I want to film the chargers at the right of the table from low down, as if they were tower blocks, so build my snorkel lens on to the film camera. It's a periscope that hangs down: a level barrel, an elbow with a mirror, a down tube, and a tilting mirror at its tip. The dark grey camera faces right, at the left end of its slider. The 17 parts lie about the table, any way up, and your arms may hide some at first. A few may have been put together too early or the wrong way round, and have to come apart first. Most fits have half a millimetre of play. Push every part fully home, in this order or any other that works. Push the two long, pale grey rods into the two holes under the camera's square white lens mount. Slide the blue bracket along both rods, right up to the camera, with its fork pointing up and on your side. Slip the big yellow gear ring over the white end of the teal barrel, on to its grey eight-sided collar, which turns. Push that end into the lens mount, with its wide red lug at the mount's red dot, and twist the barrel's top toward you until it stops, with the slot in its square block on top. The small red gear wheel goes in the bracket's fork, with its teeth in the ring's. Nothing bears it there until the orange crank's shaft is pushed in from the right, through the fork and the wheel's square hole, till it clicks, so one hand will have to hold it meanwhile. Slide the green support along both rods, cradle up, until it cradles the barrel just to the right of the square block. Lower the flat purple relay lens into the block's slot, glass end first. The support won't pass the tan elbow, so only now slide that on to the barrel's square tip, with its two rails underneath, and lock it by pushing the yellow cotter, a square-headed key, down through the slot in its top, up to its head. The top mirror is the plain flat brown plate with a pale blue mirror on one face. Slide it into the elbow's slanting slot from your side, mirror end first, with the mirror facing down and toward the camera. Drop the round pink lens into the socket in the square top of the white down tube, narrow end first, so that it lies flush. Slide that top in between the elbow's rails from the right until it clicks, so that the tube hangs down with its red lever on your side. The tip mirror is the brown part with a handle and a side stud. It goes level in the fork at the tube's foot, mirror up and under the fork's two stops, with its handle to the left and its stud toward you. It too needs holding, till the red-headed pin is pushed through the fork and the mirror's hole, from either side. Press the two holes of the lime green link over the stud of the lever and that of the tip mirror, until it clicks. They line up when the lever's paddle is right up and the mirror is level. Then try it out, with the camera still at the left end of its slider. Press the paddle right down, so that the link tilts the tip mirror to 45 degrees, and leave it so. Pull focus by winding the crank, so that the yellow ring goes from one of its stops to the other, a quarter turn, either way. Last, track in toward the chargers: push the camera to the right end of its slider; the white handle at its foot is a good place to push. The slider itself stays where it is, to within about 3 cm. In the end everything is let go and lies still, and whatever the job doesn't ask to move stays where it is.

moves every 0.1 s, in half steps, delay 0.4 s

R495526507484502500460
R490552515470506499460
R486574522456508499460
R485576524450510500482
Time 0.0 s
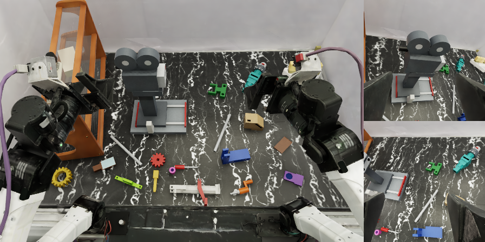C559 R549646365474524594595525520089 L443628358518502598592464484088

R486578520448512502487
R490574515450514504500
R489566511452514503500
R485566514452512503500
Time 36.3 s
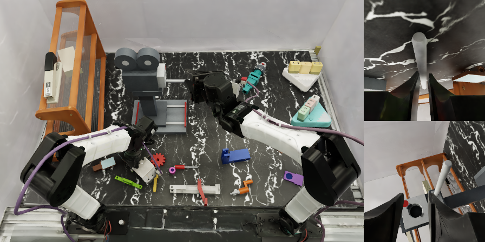C559 R499671397470532590497594466034 L441729356481597516432498427010

R494526497464450500500 L575474508523472487492
R497524490466452502500 L578470515526468485491
R499514490470456503500 L585466519528466481491
R504504496474458505500 L589466520528468479491
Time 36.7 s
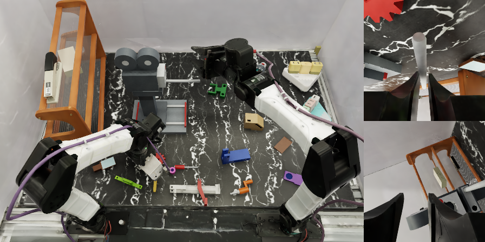C559 R504656406452535581495591458034 L450722355485596522434506426010

R508504503475460507500 L597462521527468475491
R512512501473458507500 L597460525527466473491
R510516499472460505500 L595458523527468475491
R505520487478468502500 L597456525527468473491
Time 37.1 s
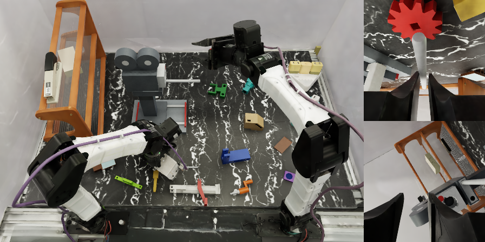C559 R505656410438543565502584446034 L460721354487596526443514419010

R501520474482476502500 L597452525527468471491
R496516464486484502500 L588452526525470473491
R497506470492488501500 L590446530529470471491
R498504478496490500500 L590442532531470470491
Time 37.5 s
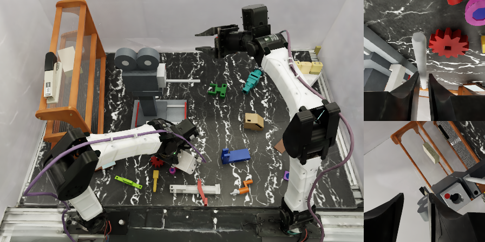C559 R507655416428545552507580440034 L473719355492594533455526414010

R498504480496492500500 L582444531529472473491
R498502484496494500500 L581436537531472472491
R501500488 L577428544535472474491
R501500492 L567430543534476478491
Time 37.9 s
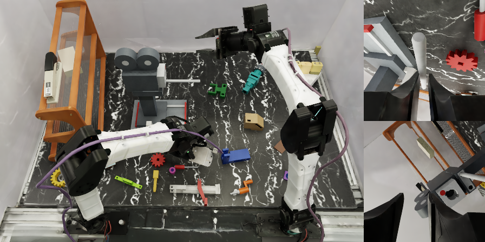C559 R507657415425548546509576436034 L485715358497592540470537412010

R502498496 L560422548538476482491
L550416551541474485491
L542422548539478488491
L532416555542476493491
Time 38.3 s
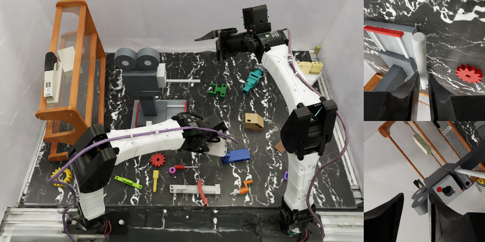C559 R507657413424548543511575435034 L496709362502587549484549414010

L521412560546476499491
L518416556542478499491
L509416559543478503491
R502496500 L499416559541478507491
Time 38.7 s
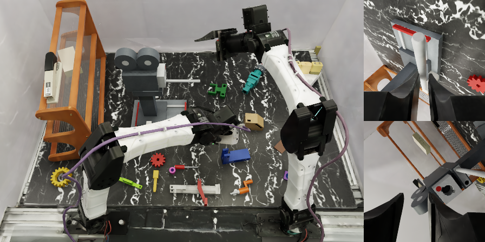C559 R507657413423548542512575435034 L502702368501580560495560421010

R502494500 L499418559539480508491
R502494500 L494424553537480510491
R502494500 L488430550533482510491
R502494500 L487434544529482509491
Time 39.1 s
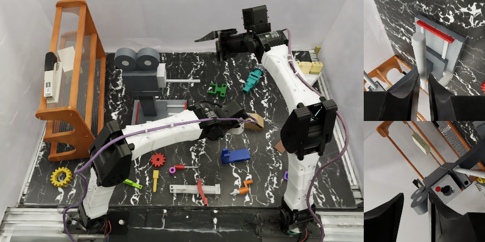C559 R507658413423549542512575435034 L505695375495570571499571430010

R502494500 L488440538525486507491
R502494500 L489442531523488507491
L491446527521488506491
L493448527521490506491
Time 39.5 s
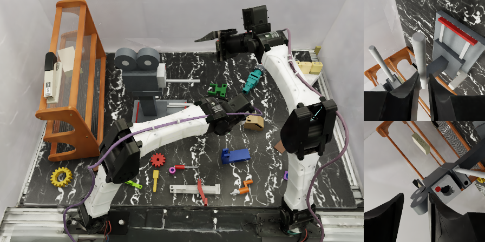C559 R507658413423549542512575435034 L506689381487561578500579439010

L493450527521490506491
L491450525521490506491
L493452523519490506491
L494454519519492504491
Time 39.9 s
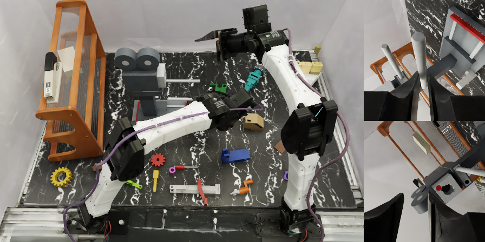C559 R507657412423548542512575435034 L505686385482557580500582442010

L494458515516494502491
L493460511514494502491
L493460511514494500491
L493462511514494500491
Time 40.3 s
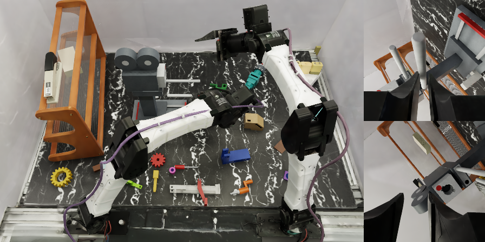C559 R507657412423548542511575435034 L505685387479554582500583445010

L495462511514494500491
L495466509514496500491
L497476506510496501491
L498488502
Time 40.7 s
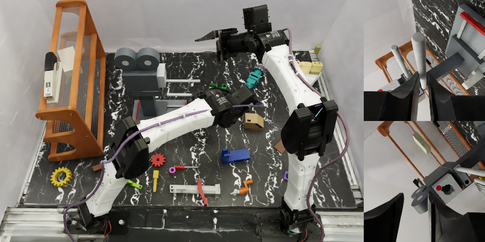C559 R507657412423548542511575435034 L505684388478553582499584446010

L500494502
hold
L502504500
L502504500
